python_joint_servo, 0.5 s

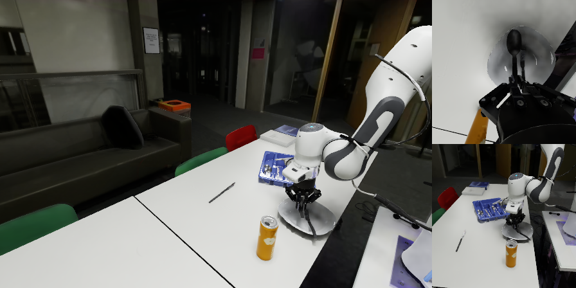R joints -6 5 13 -154 -19 156 -92, 391 46 87, -3 -13 -99, -88 -46 9, 13. Camera 190 782 638, 61 -68 -40, -74 -68 3
arm.servo_j([-0.097, 0.087, 0.229, -2.691, -0.337, 2.717, -1.607])
arm.gripper.move(0.013)

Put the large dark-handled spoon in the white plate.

arm.servo_j([-0.077, 0.160, 0.212, -2.707, -0.465, 2.787, -1.474])
arm.gripper.move(0.000)
